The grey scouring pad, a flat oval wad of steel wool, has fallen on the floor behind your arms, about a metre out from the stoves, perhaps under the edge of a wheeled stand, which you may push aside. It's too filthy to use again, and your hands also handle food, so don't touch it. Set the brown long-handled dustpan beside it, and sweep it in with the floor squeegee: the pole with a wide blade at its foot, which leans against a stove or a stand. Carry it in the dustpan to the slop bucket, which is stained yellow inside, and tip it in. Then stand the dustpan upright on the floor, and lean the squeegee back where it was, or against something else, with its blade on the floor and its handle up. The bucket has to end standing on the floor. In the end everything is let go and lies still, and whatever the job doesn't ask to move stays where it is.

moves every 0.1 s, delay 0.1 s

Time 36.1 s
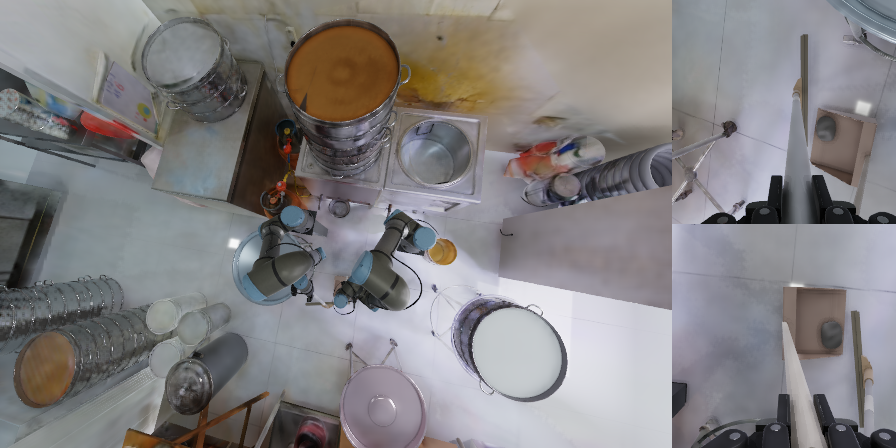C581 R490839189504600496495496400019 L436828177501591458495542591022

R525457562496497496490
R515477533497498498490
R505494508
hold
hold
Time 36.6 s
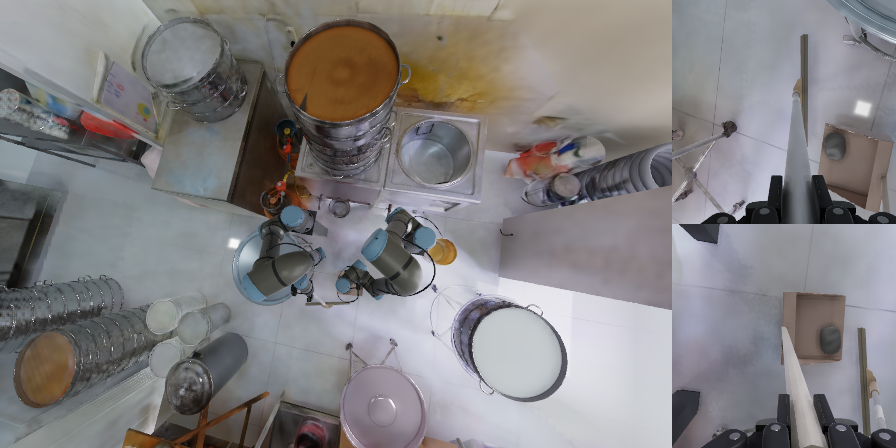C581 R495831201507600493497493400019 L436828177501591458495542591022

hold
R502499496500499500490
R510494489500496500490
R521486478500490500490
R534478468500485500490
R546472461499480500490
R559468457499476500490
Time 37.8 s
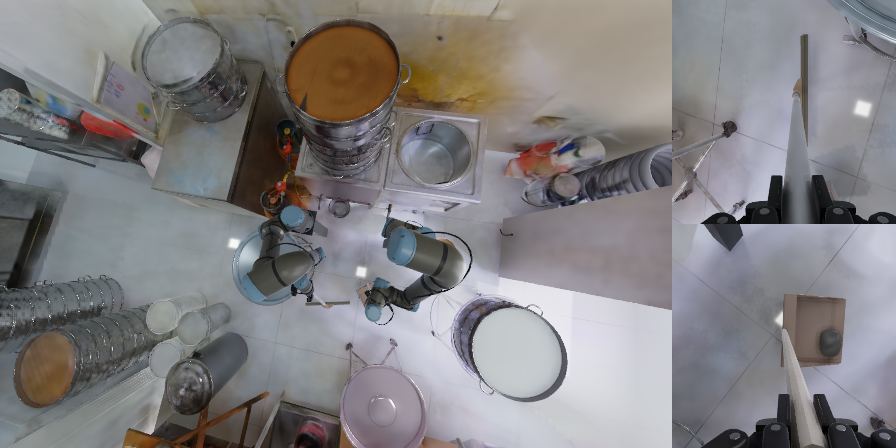C581 R542807174510599497559492420019 L436828177501591458495542591022

R604463496498460500490
R601465508499459500490
R597469519498459500490
R590473528499460499490
R581477536499461499490
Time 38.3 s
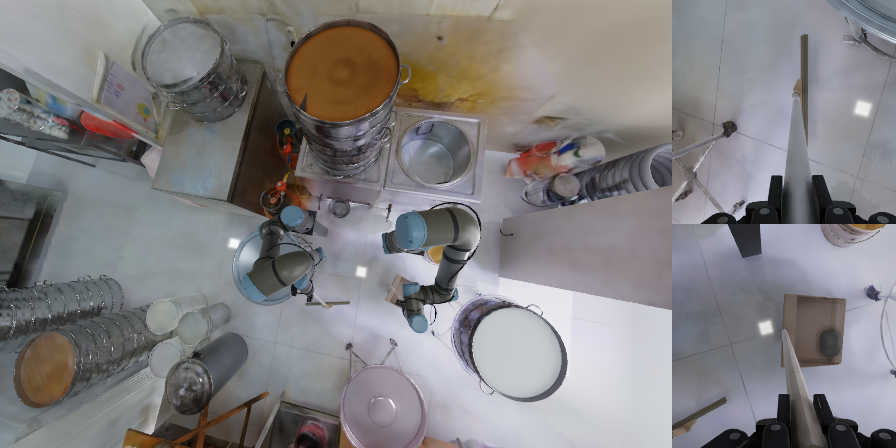C581 R590791180511599502597490476019 L436828177501591458495542591022

R570481541499462499490
R560485544499463500490
R549489543499465499490
R540492542499468499490
R531495538499472499490
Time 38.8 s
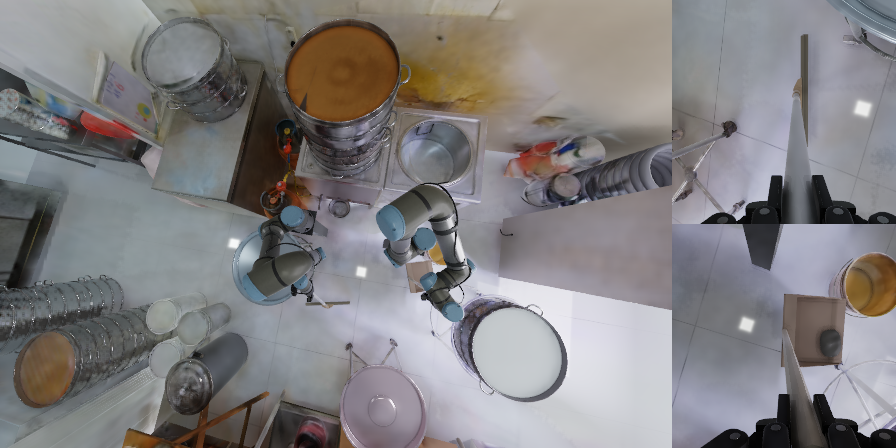C581 R614785199510599506595488531019 L436828177501591458495542591022

R524497534499477500490
R517499527500481500490
R511500520500486500490
R506500512500491500490
R503500506500496500490
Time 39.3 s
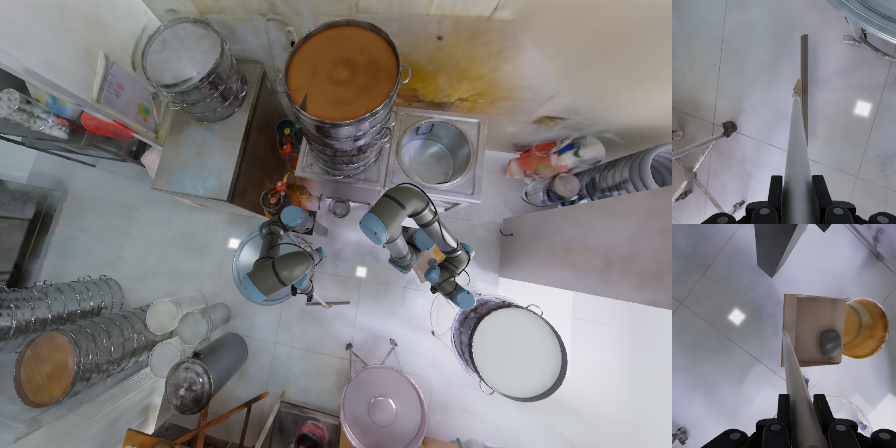C581 R621785209509599508584488552019 L436828177501591458495542591022

hold
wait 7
R504498499
R515493498501500503490
R532486497503500506490
R550481497503500510490
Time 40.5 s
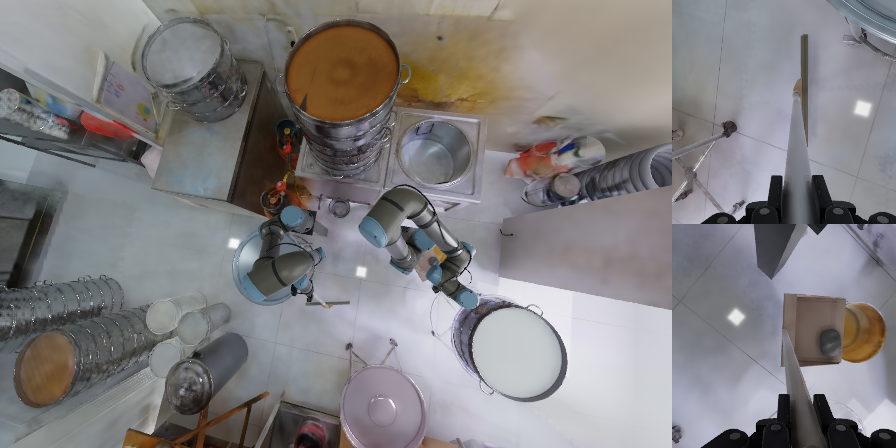C581 R628782208504599510584491553019 L436828177501591458495542591022

R566478501503500513490
R581477508501500516490
R594479519499500518490
R602484533496499519490
R604489547493498519490
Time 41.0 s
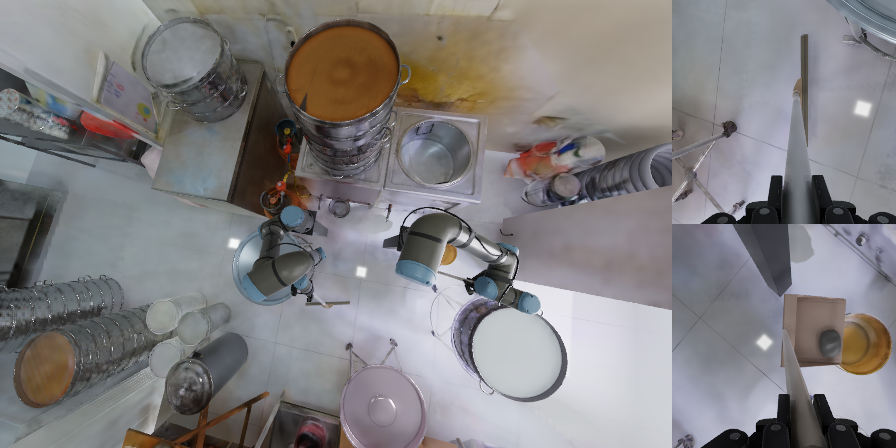C581 R662773214482598511584510553019 L436828177501591458495542591022

R601495561490498517490
R594500572487497515490
R582506579486497513490
R567509579486497511490
R551511572487497508490
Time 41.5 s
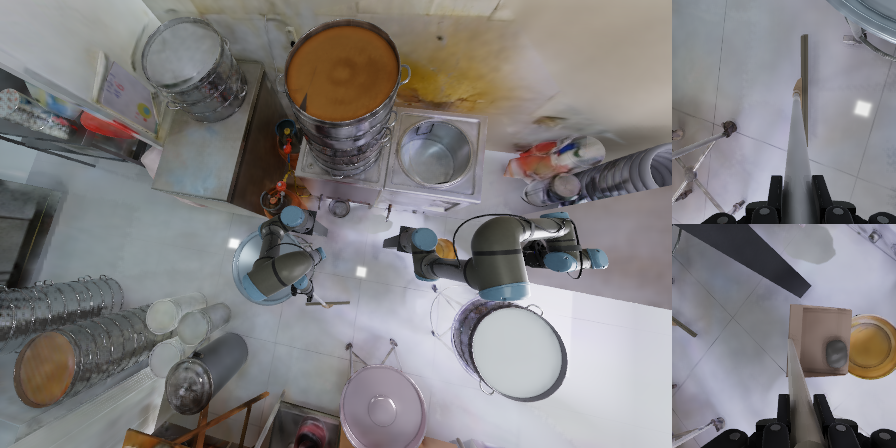C581 R703774246460591492577538551019 L436828177501591458495542591022

R535510558489497505490
R520507537493498503490
R508503516496499501490
R501500503
hold
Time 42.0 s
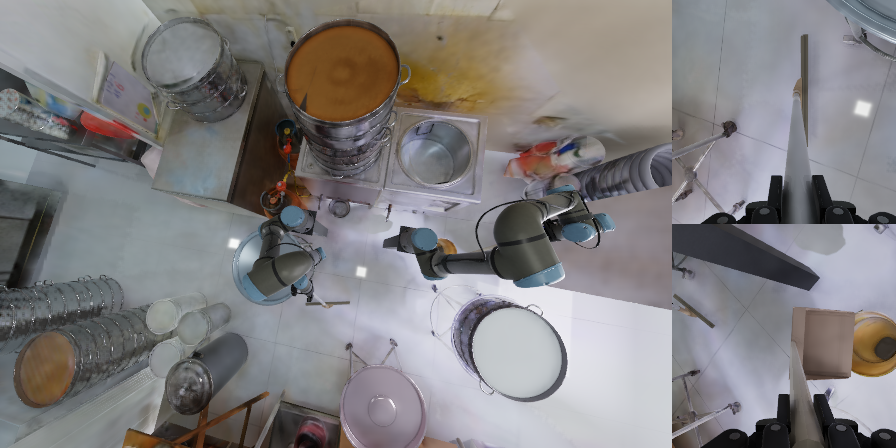C581 R713776262456588481573547549019 L436828177501591458495542591022

hold
hold
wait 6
R495498489501501500490
R480492461502502499490
R457486425503503497490
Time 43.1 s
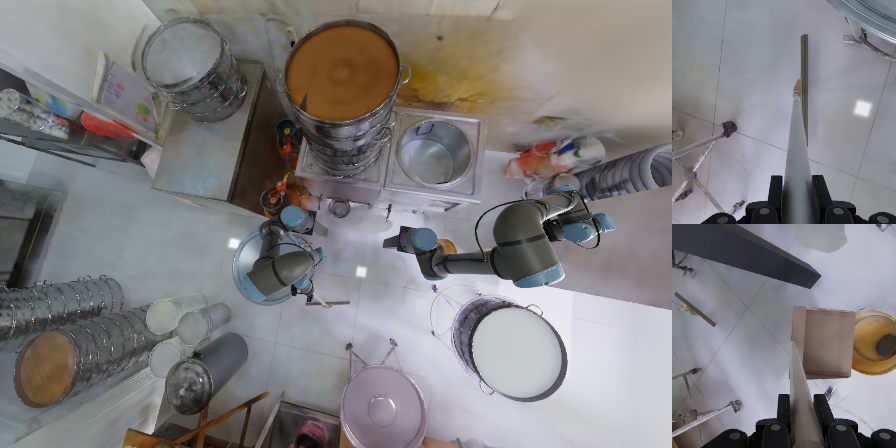C581 R710775258456588482574547549019 L436828177501591458495542591022

R431483398504504494490
R409486391503506493490
R395491399503506493490
R394498418501506494490
R408502441501504495490
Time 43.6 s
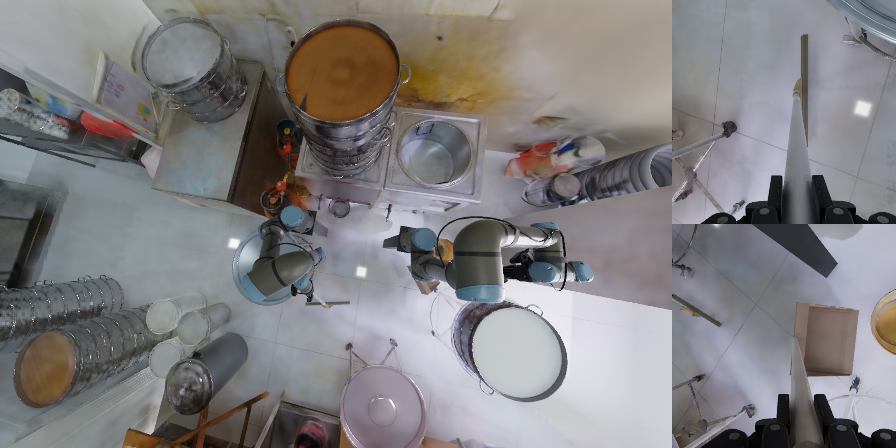C581 R667770211464593490582537544019 L436828177501591458495542591022

R438504466500503496490
R472502486
R494501497
hold
hold
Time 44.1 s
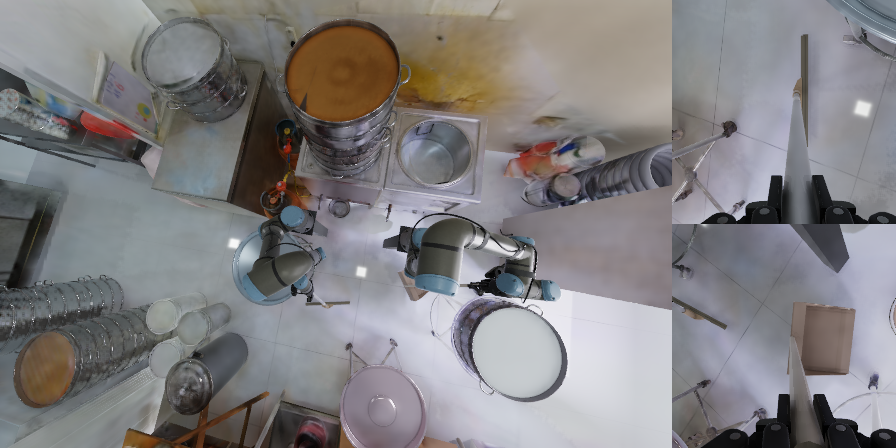C581 R655771205466594491584535543018 L436828177501591458495542591022

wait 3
R501502498
R501509492501503499490
R500520483502508498490
R498532474503512497490
R494543466503515496490
R489552459504518494490
R481559453504521493490
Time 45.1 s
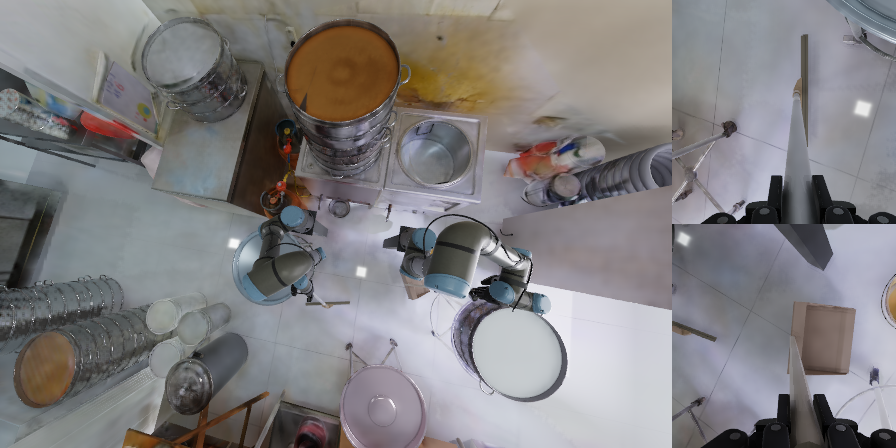C581 R655786193471596500592528528018 L436828177501591458495542591022

R471565450504522492490
R461569449503523492490
R451571452503523491490
R443570457502524490490
R436568464501523490490
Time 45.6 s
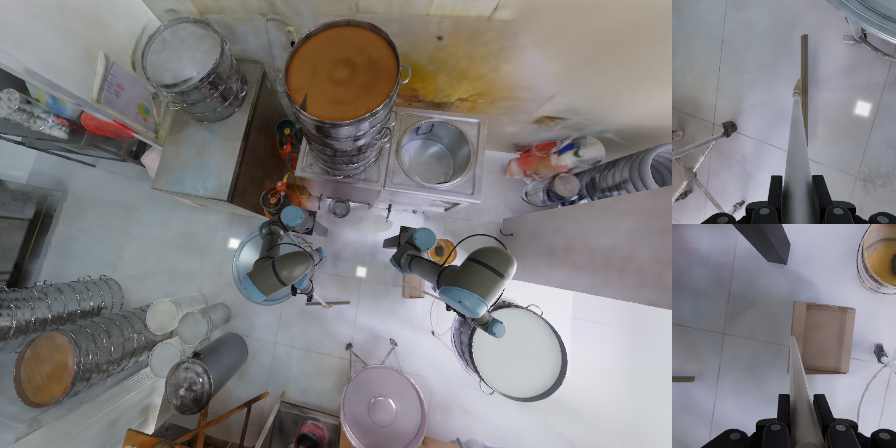C581 R634819169489599513599512491018 L436828177501591458495542591022

R433564471500522491490
R433559480499520492490
R436552489499519492490
R443545496498517493490
R452536501499514494490
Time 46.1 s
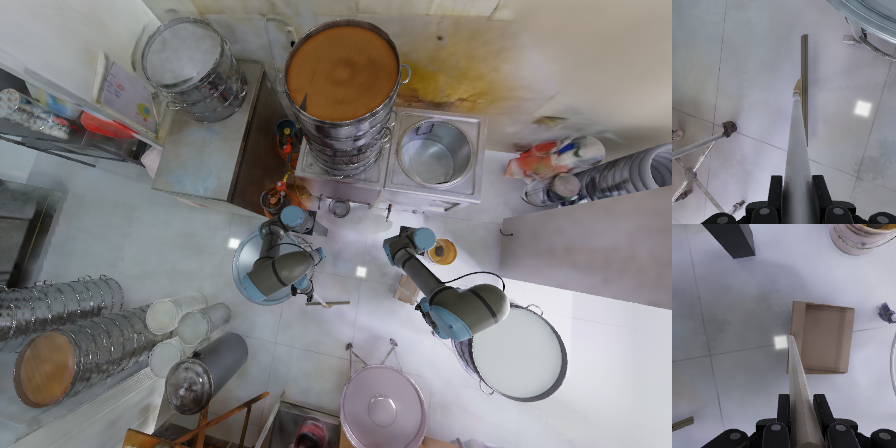C581 R608841161504599512593501463018 L436828177501591458495542591022

R464526503499510496490
R478515503500506497490
R491507502
R498502502
hold
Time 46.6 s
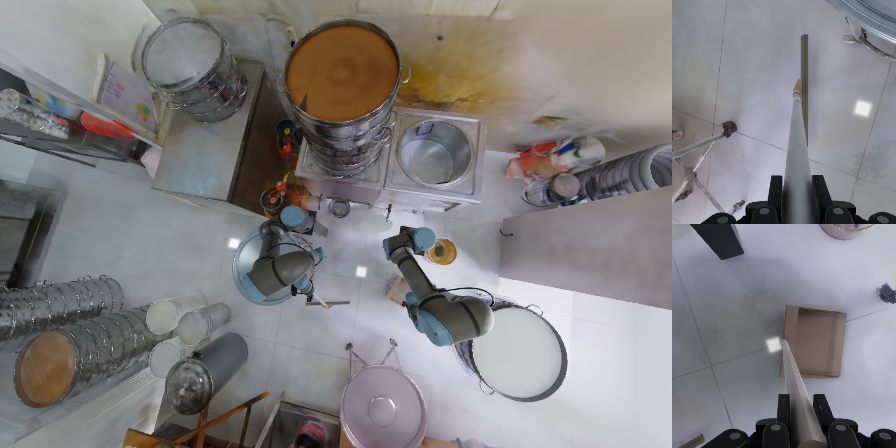C581 R599849162509599510589497455019 L436828177501591458495542591022

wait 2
L499500501
L497500502501497501490
L494501504503492502490
L491502506505487504490
L490502508506484504490
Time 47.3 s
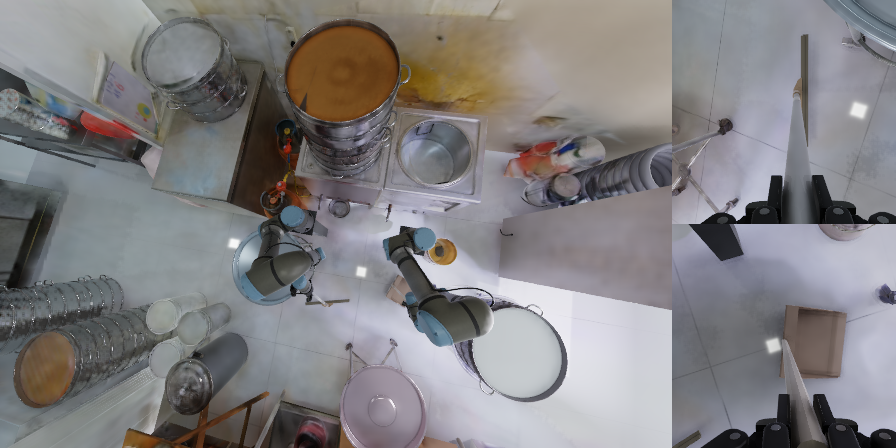C581 R599849162509599510589497455019 L433828179502593462484538591022

L488501510506482505490
L488500511506480504490
L487499512506478503490
L488498512506478502490
L488497513505478501490
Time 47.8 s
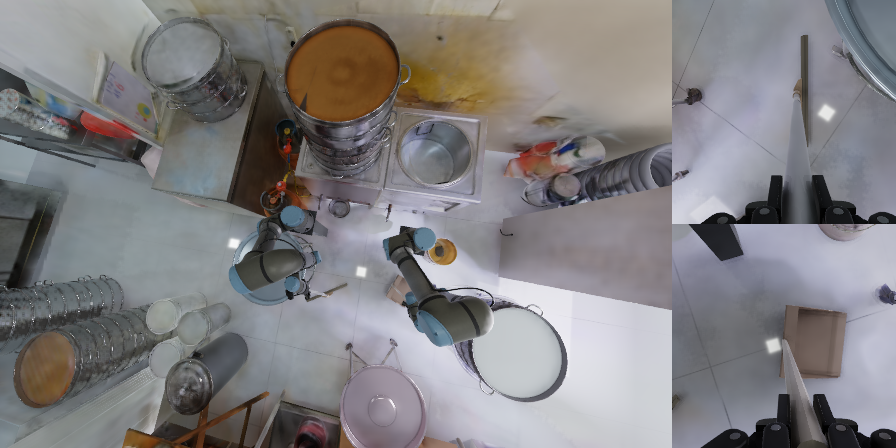C581 R599849162509599511589497455019 L428828184507596472457529585022

L490497512504480501490
L491497511504482500490
L493497510503485500490
L495497507502488499490
L497498504501492499490
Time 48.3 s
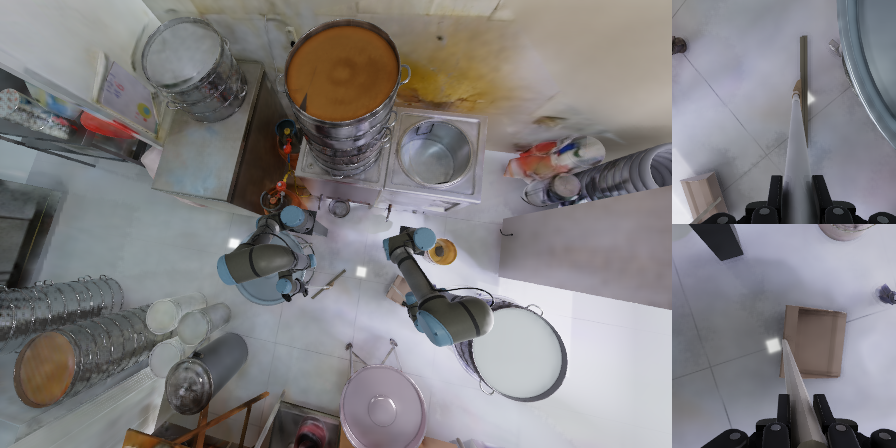C581 R599849162509599510589497455019 L424827188514597479435525572022

L499500503501497500490
hold
hold
hold
hold
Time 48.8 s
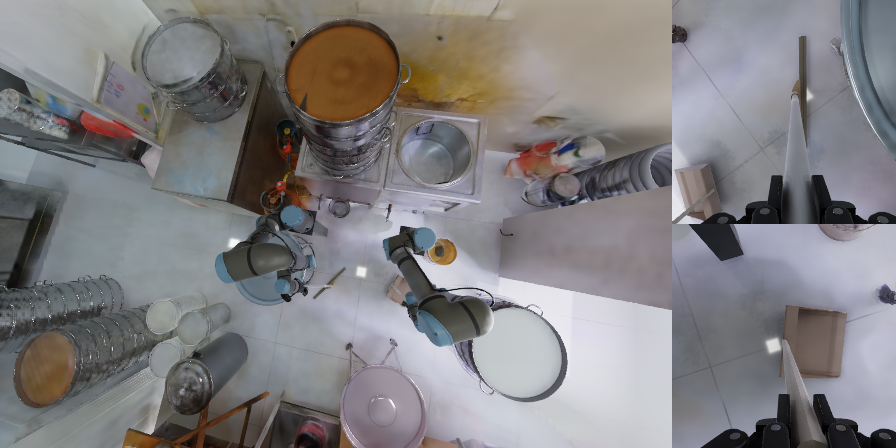C581 R599849162509599511589497455019 L424826189514597480433524570022

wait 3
L499500501500498500490
L496500504501495500490
L492501509501490500490
L488501513501486501490
L486501516501482500490
L485501519502479500490
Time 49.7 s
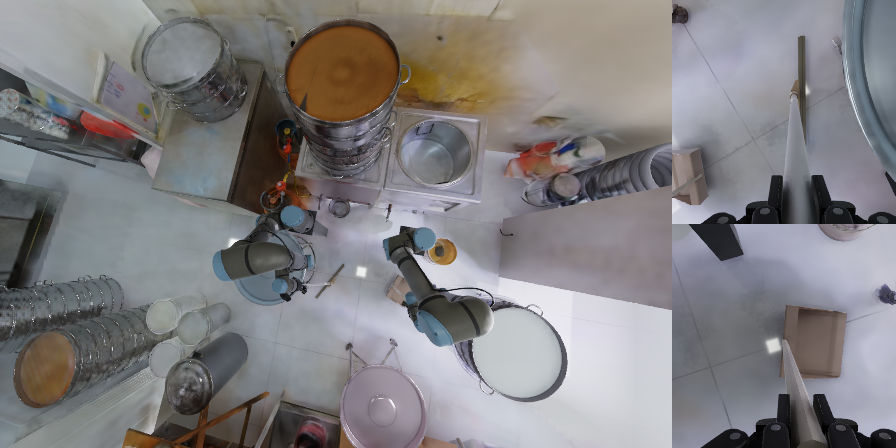C581 R599849162509599511589497455018 L420827193516597484422523559022

L485501521502477499490
L486501521501477499490
L487500521500478498490
L489499520500480497490
L490499517499483497490
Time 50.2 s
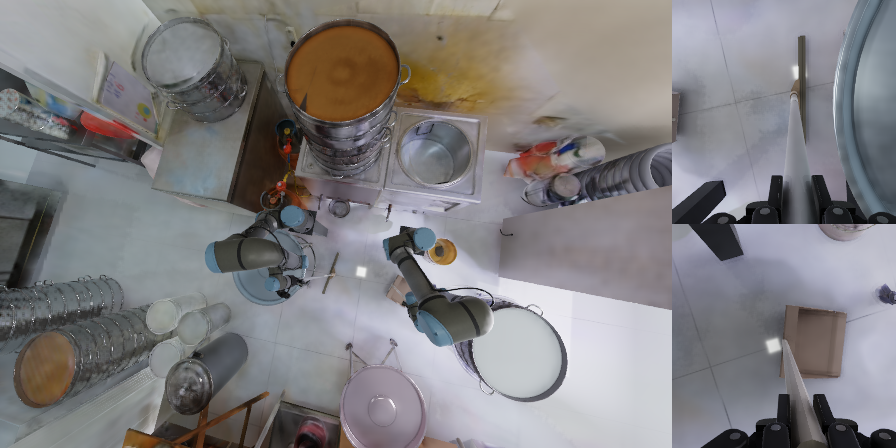C581 R599849162509599511589497455018 L414827203524597493407525526022

L493499513499487497490
L495500508499492499490
L498500504500497499490
hold
hold
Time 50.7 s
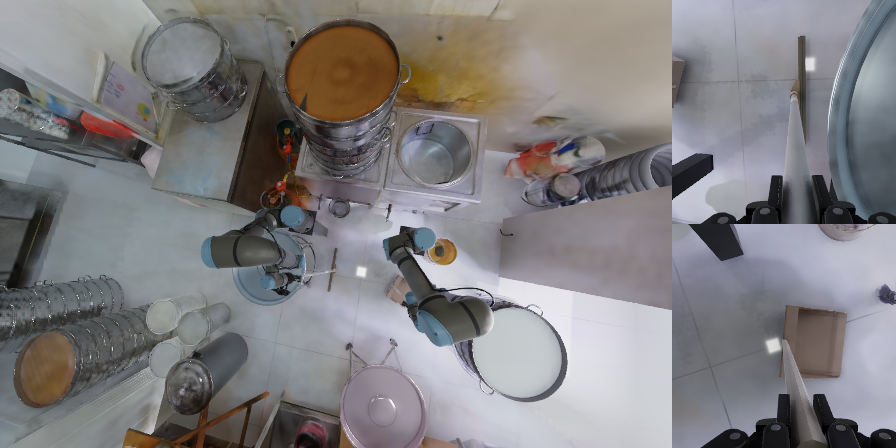C581 R599849162509599511589497455018 L413826205527596494405527517022

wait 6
R500502500 L498503501
R500504500 L495505501
R500505500 L494506501
R500506500 L495506501
R500505499 L496506501
